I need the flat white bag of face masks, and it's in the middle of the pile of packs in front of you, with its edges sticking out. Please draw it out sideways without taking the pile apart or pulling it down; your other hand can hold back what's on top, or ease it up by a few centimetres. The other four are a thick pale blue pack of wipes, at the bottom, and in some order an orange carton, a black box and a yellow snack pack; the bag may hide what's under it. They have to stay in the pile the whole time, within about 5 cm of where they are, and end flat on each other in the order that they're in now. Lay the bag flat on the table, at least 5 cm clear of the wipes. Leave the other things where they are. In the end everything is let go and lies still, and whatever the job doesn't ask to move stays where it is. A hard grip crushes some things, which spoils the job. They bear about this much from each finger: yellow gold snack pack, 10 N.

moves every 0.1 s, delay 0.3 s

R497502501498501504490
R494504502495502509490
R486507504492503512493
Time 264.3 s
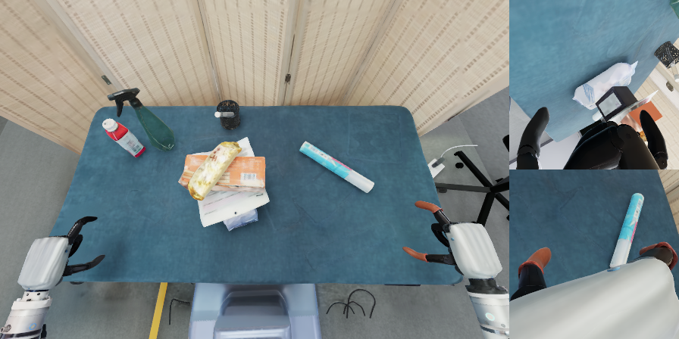C568 R595634264451572549524457587101e612567190 L394641259563564544491450586094e376570182

R480509505491503514500
R475510506490503516495
R476509506490503515500
R474507505489503514495
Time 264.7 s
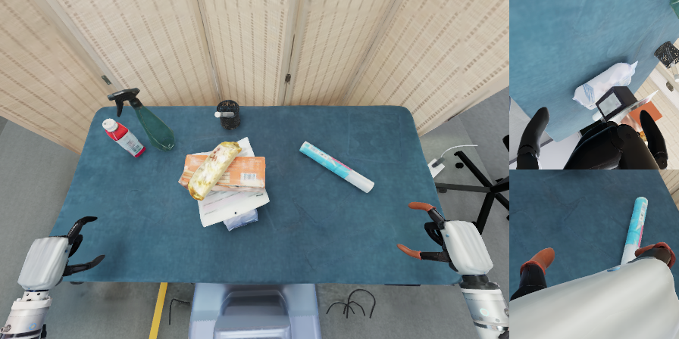C568 R591636265443569545533468589091e612565191 L394641259563564544491450586094e376570182

R473507505489503514500
R472506505489504514495 L502500503
R473505504489504514500 L504499507498500499500
R473504504488504514495 L509498515496500497500
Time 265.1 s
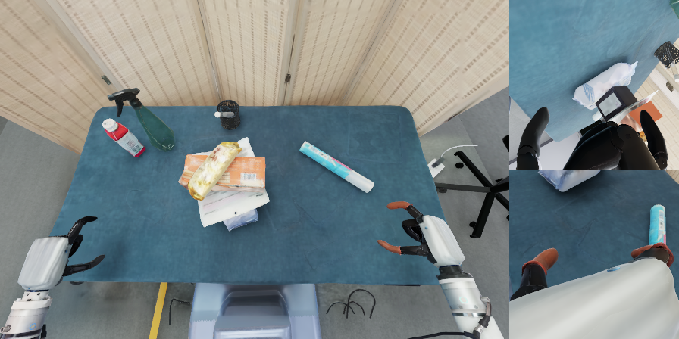C568 R581640267431561538542490590084e611564195 L394641259563564544491450586094e376570182

R473504504488504513500 L511497521495500497500
R472503504488504513495 L514497523495501497500
R472503504488504513500 L514497524494501497500
R471502504488504512495 L514498524494500497500
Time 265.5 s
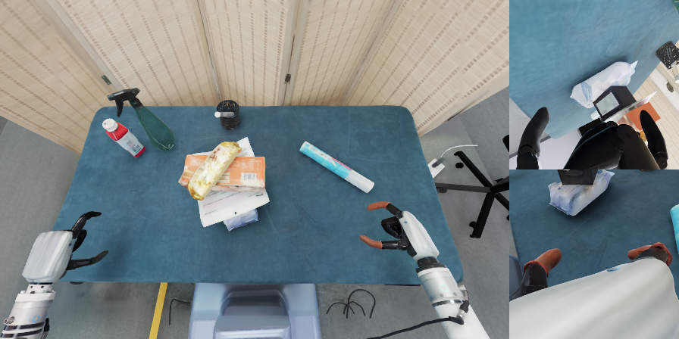C568 R570643268422553533547515587076e610561200 L397641263564564541490454588094e376568185

R471502504488504512500 L515497524494500497500
R471502504487504512495 L516498524494500496500
R471502504487505512500 L516497524494501497500
R471500504487505512495 L517497523494501497500
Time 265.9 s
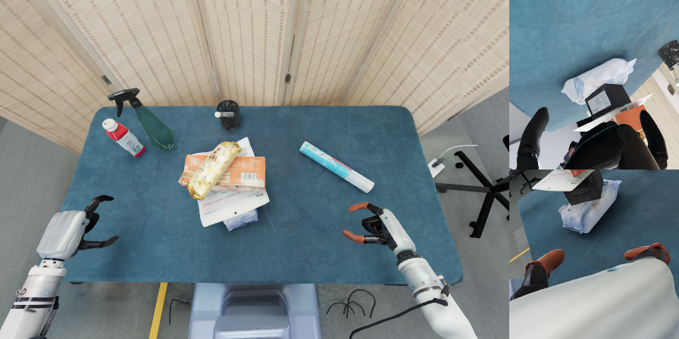C568 R559644270415543530548538579068e607558206 L402640272568565536488462592094e376563193

R471500503487505512500 L518496523494500497500
R471500504487506511494 L519497523494500496500
R470501504487506511500 L519497522494501496500
R470500505487506511495 L519498521494501496500
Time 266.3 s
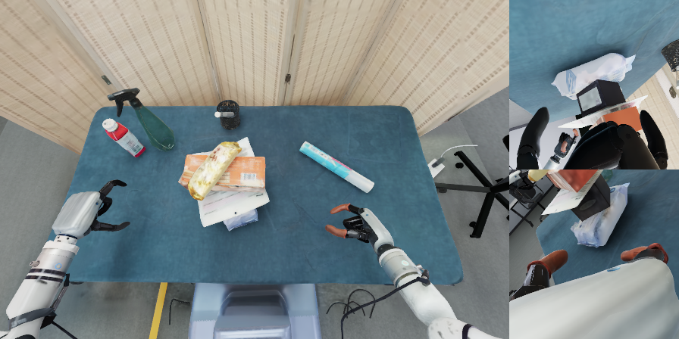C568 R548646271411534530545560566060e603554214 L409639282571564530487470595094e379558200

R471500506487506511500 L519497522494500497500
R471500506487507511500 L520497521494500497500
R472500507487507510500 L521497520494500496500
R471500507486507510500 L521498518494501496500
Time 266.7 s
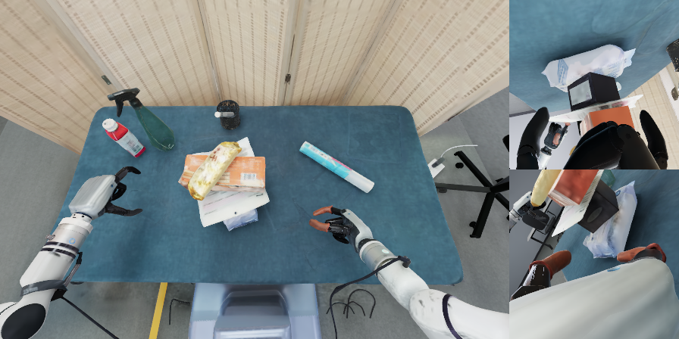C568 R536647272409526533539579548052e596550223 L417638290574563524486480597094e382554208

R472500507486508510500 L523498518494501497500
R474500507488508509500 L522498515495500497500
R479500507490507508500 L520498511496500497500
R483501506492506506500 L515500508496500498500
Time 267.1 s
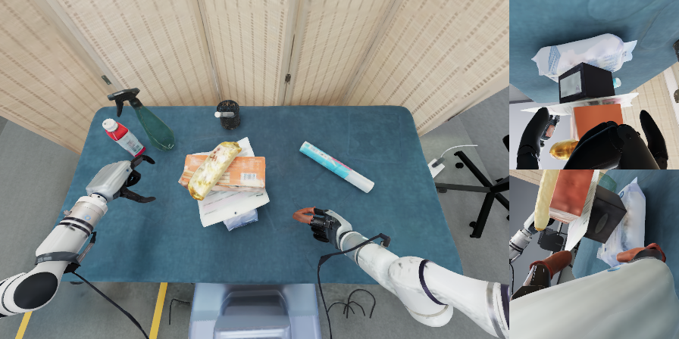C568 R525647275410519539531591527051e587546230 L425637298577561518486489598094e387551215

R491500503495503503500 L509500505
R492500502495503503500 L508500503498500499500
R493501505495505504500 L508501502498500499500
R492500505495504504500 L509500503498501499500
